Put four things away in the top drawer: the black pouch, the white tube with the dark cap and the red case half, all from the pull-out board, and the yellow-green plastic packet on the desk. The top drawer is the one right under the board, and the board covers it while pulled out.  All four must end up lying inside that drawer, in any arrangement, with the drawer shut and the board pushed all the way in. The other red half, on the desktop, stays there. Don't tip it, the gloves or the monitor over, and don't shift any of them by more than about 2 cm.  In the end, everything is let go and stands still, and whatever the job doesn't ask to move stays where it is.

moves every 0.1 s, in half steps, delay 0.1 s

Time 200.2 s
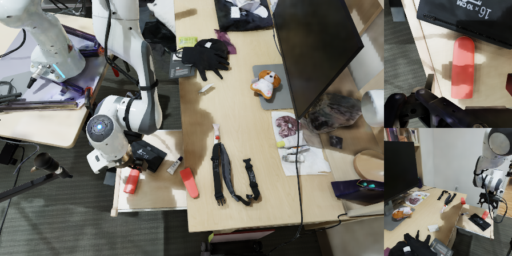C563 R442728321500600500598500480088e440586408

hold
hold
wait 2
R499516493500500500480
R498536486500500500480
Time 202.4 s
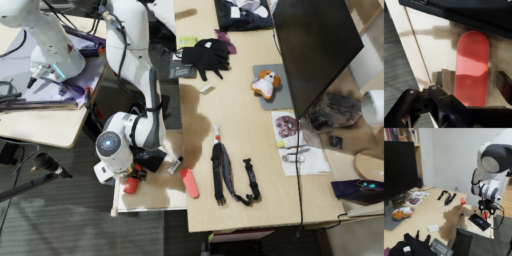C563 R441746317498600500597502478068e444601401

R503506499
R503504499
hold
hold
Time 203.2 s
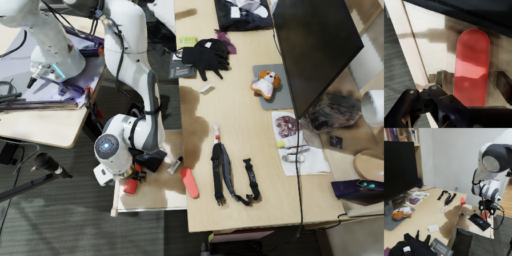C563 R441748316500600500598500480068e443601399

R500496504
R498496504
R497496503
R496498505
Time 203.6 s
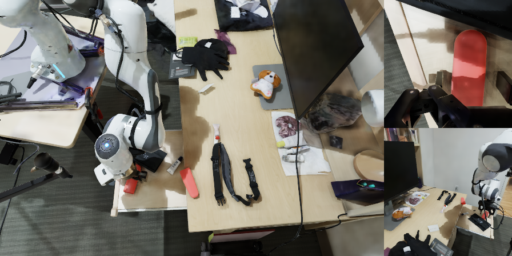C563 R442747316500600500598500480068e443601399

R494498504
R494498504
R497498503
hold
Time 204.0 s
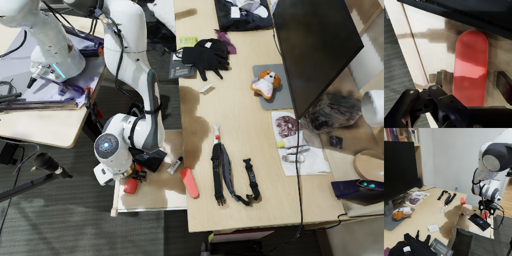C563 R441747316500600501598500480068e443601399

R500500500500500500460
R500500500499500502460
R500500500499500502460
R500500500499500502460
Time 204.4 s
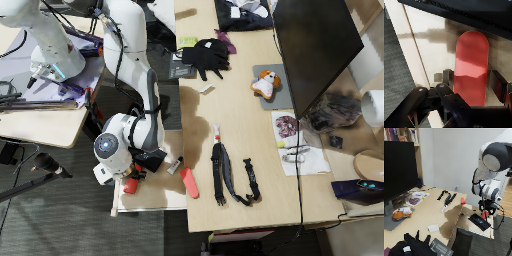C563 R441747316500600500598500479044e443601399

R500500500499500502460
R500500500499500502462
R500500500499500502462
R500500500499500502462
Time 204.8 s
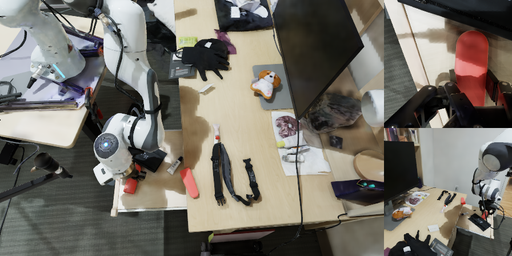C563 R442747316500600500598500480038e443600399

hold
hold
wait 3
R498472499
R500444500
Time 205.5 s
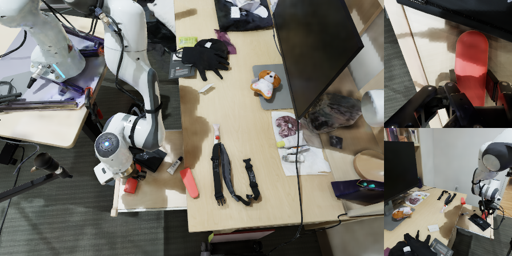C563 R442747316500600500598500480038e443599401

R521404516500498500490
R547374537503496497490
R580366567506494496490
R599370586509492495490
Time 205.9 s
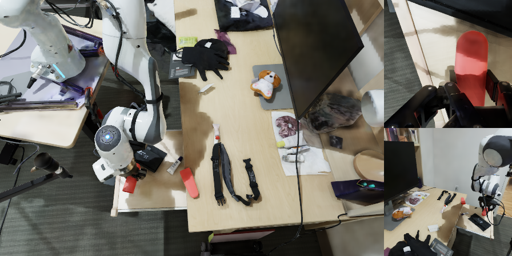C563 R446733316498600497598501482038e443592408

R613390601508490497490
R617410605508490497490
R621438607507490499490
R624458604507490499490
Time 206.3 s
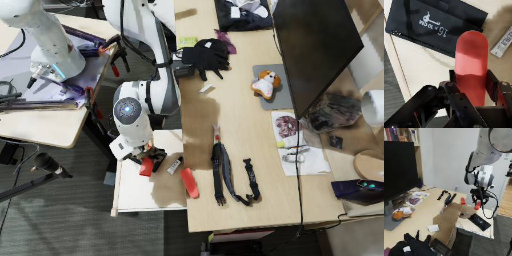C563 R466718330500600498599500487038e441582421

R626476600506490501490
R631486594506490501490
R637492590504490502490
R641496585504488502490
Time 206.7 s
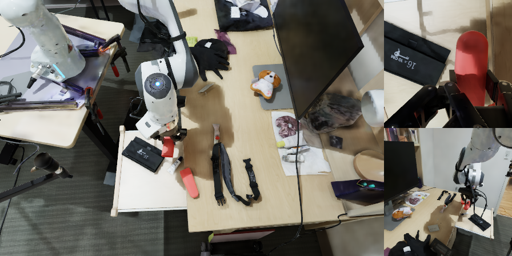C563 R485715346501600499600499492038e440580431

R644504584503488503490
R645508583503488503490
R646512581502488505490
R646514581502488505490
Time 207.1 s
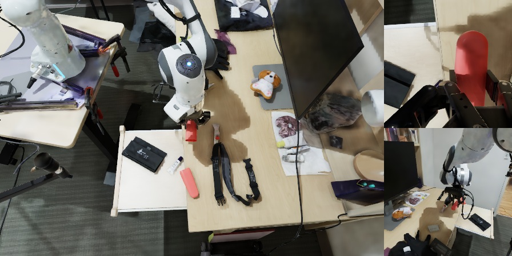C563 R506713361502600500600498498038e441583437

R644516580502488505490
R644518580500488504490
R628530571499490506490
R616544563501490507490
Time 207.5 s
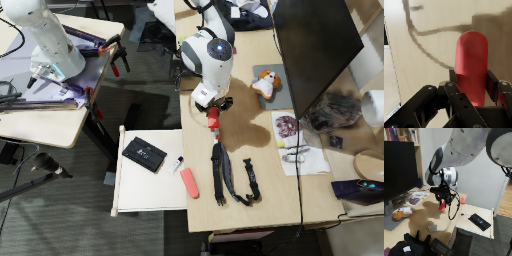C563 R527713374503600500600497504038e445590441

R583564544501492507490
R557578525501494507490
R532578508502496505490
R521570498504498506490
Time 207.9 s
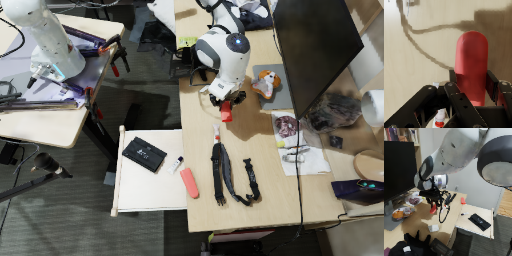C563 R536720381501600498600499507038e448598442

R517556497
R518546499
R516534503
R515526507506500501490
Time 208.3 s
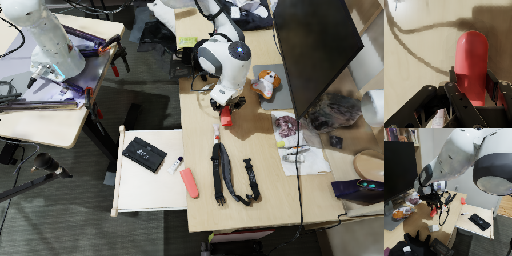C563 R536726379500600497600500507038e449603440

R514520508506500501490
R514518508506500501490
R514516508506500501490
R512518508506500501490
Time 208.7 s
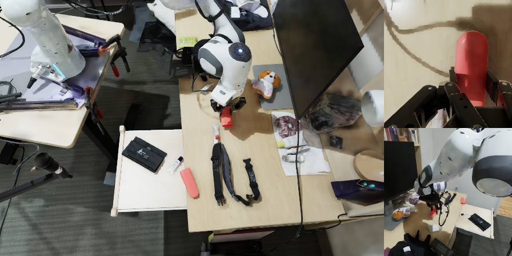C563 R537726379500600498600500507038e450605440

R508516506506500501490
R505512504
R503506503
R502500505
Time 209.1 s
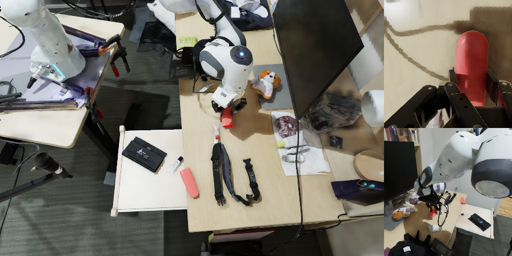C563 R538729380500600500600500506038e450606438

R500498504
R498498504
hold
R497498501
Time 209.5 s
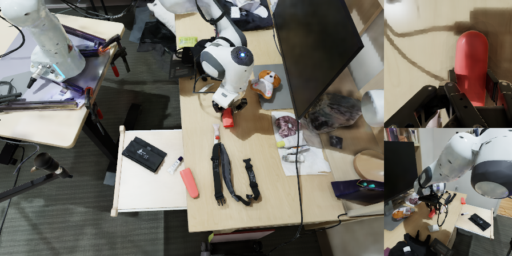C563 R538729380500600500600500506038e450607438

R497498501
R497498501
R497498501
R497498501
R497498501
R497498501500498500516
R497498501500498500516
R488468497500498500516
R481438494500500500510
